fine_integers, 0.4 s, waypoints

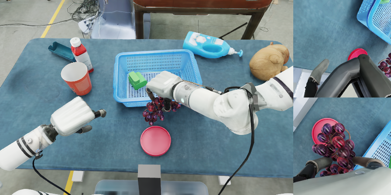R 345 -18 148, -11 14 -98, 79 62 0, 39, tips 2 91 127, -12 123 156, -15 77 85, -31 80 76, -49 80 72. L 281 187 144, 24 -40 -89, 46 -75 47, 51, tips 5 86 129, 21 130 142, 24 82 99, 35 81 74, 51 81 66. Camera -1 1 703, 56 3 -83, 2 -100 -3
34486,-1833,14830,-13037,-26757,-1125,3890,172,9058,12662,-1198,12265,15562,-1470,7662,8546,-3080,8038,7594,-4859,7999,7168,28106,18716,14359,25694,7269,1770,5088,504,8566,12897,2108,13028,14225,2372,8245,9852,3460,8097,7449,5079,8091,6579

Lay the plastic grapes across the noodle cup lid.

29794,-665,13198,-11227,-27582,-974,0,170,9047,12676,-1198,12266,15562,-1470,7662,8546,-3080,8038,7594,-4857,7999,7164,28103,18702,14341,25699,7255,1765,5751,490,8641,12825,2108,13018,14224,2372,8245,9851,3461,8097,7452,5080,8090,6581
